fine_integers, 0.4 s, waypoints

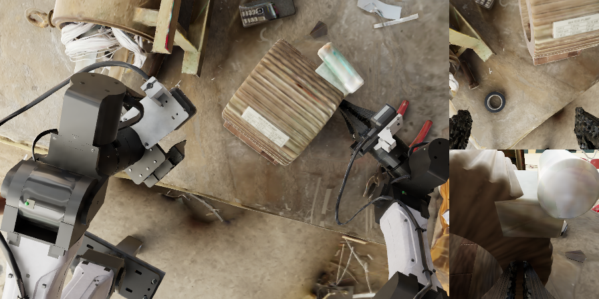R 493 -37 118, 31 94 -13, 95 -31 0, 8. L 299 217 300, 48 -21 -85, -37 -93 1, 79. Camera 285 122 967, 4 0 -100, 47 -88 2
49261,-3700,11823,-15475,-11225,-13574,813,29907,21693,29994,28637,-5486,8062,7871

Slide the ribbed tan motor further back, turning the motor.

49078,1985,11445,-14292,-12292,-12512,824,29901,21691,29997,28636,-5488,8059,7940
